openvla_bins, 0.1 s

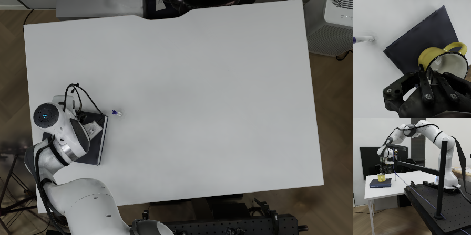R -385 39 1125, -10 14 99, -69 70 -17, 9. Camera 1237, 1 -4 -100

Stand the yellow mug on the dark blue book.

128 128 128 128 128 128 127
